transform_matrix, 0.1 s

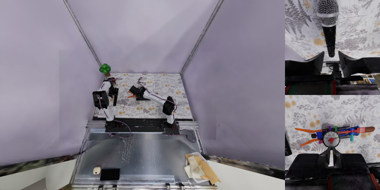R 289 21 160, 63 -6 -77, -9 -100 0, 10. L 316 342 68, 2 -1 -100, 1 -100 1, 53. Camera -175 -4 972, 50 0 -87, 1 -100 0
right matrix: 0.770 -0.089 0.632 0.289 -0.068 -0.996 -0.057 0.021 0.635 0.000 -0.773 0.160; gripper: 0.010
left matrix: 1.000 0.010 0.022 0.316 0.010 -1.000 -0.007 0.342 0.022 0.007 -1.000 0.068; gripper: 0.053

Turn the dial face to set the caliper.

right matrix: 0.775 -0.089 0.625 0.284 -0.058 -0.996 -0.070 0.018 0.629 0.018 -0.777 0.164; gripper: 0.024
left matrix: 1.000 0.010 0.023 0.316 0.010 -1.000 -0.007 0.342 0.023 0.007 -1.000 0.068
